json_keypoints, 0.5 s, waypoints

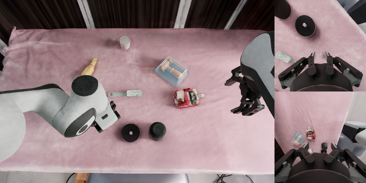R 444 -334 269, 0 26 -97, -100 -1 0, 85. L 442 115 61, -2 3 -100, -60 80 3, 40. Camera 224 -40 862, 39 1 -92, -3 -100 -2
{"right": {"points": [443.9, -364.9, 385.2, 496.2, -333.1, 269.5, 391.4, -334.5, 269.2]}, "left": {"points": [444.2, 111.6, 180.6, 424.3, 139.3, 61.7, 460.3, 91.2, 59.7]}}

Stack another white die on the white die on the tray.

{"right": {"points": [443.8, -364.8, 385.1, 496.2, -332.9, 269.4, 391.2, -334.4, 269.1]}, "left": {"points": [465.8, 156.8, 177.1, 441.3, 174.4, 57.1, 489.8, 139.3, 57.0]}}
